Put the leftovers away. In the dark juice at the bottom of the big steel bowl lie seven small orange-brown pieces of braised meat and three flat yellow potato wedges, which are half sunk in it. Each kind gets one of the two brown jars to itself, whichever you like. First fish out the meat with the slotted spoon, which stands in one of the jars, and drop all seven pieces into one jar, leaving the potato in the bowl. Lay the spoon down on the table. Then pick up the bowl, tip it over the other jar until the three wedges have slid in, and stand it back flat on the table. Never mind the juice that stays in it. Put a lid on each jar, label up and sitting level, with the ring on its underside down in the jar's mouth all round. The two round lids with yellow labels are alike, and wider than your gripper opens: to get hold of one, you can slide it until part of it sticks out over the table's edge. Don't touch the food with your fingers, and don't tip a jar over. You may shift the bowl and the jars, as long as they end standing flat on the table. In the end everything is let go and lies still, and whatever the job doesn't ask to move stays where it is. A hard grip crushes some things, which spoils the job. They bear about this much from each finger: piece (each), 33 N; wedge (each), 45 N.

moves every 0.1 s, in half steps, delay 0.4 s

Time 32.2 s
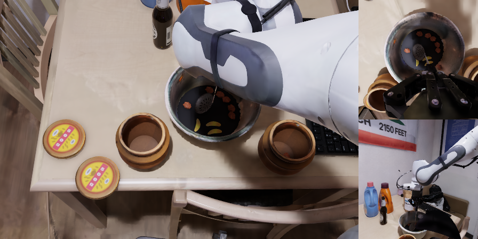C564 R530672356501600503597499474003e551553249

R482510503
R478510505
R476510507
R478510509
R482510511
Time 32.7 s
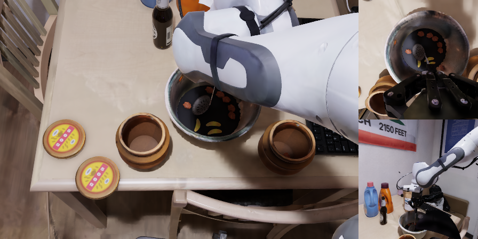C564 R529674356500600503596501472003e552553251

R483508513
R485508513
R485508513
R485508513
R485506513
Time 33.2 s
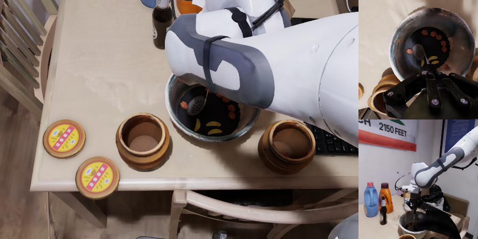C564 R526674356500600503596501472003e551553251

R485506513
R485506513
R486506511e511508520
R488506511e513508519
R490506510
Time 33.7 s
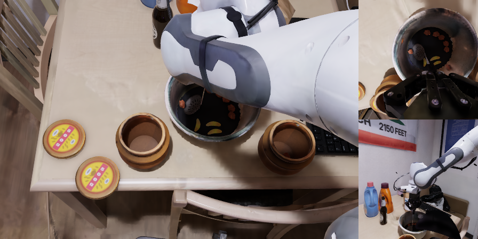C564 R524674357500600503596501472003e551554252

R492506510
R494506510
R494506508
R496506506
R496506506
